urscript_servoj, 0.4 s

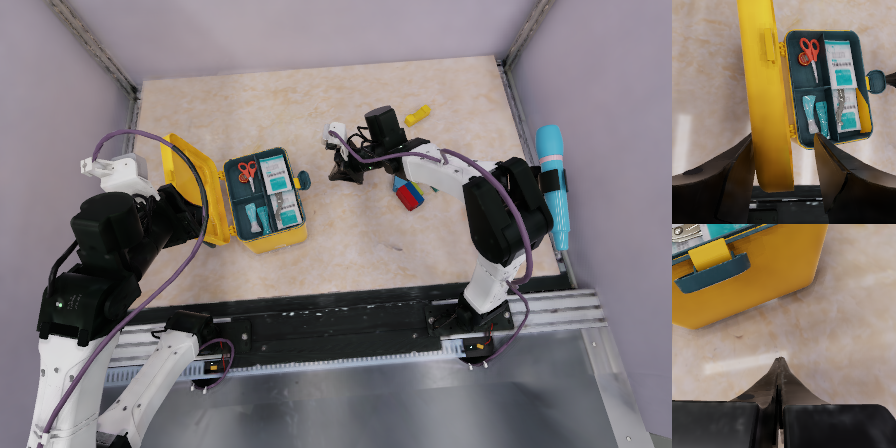R joints 25 109 68 -4 -47 -33, 361 -13 85, 11 87 -47, 98 -16 -7, 0. L joints -15 41 59 -52 -8 -22, 217 264 259, 82 -7 -56, 9 -97 25, 51. Camera -36 -3 840, 34 -1 -94, -8 -100 -2
servoj([0.4405, 1.8971, 1.1817, -0.0758, -0.8264, -0.5730]) # right
rq_move(255) # right
servoj([-0.2538, 0.7176, 1.0324, -0.9128, -0.1366, -0.3853]) # left
rq_move(115) # left

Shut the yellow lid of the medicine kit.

servoj([0.4302, 1.8840, 1.2004, -0.0430, -0.8449, -0.5869]) # right
servoj([-0.4527, 0.7867, 1.1064, -0.9160, -0.4583, -0.4746]) # left
rq_move(116) # left
